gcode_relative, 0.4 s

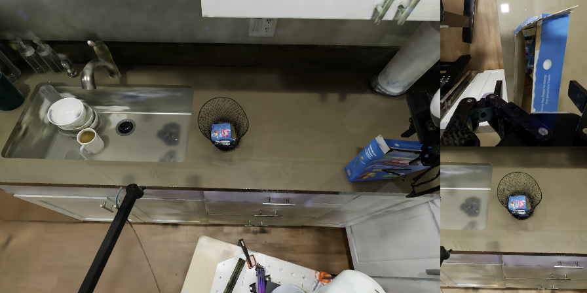R 488 -190 216, -1 2 -100, 99 17 -1, 86. Camera 41 236 813, 45 14 -88, 29 -96 0

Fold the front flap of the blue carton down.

G91 G1 X0.6 Y0.3 Z3.5 A-1.1 B4.6 C0.2 S76.1
